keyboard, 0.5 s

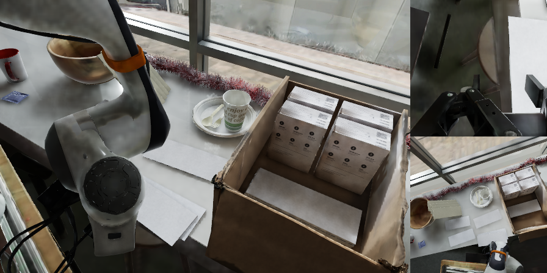R -199 568 360, -28 86 44, 56 -23 80, 58. Camera 603, 2 68 74, 100 -2 0

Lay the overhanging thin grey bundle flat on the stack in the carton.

> d17 f1 w6 i11 e3 l11
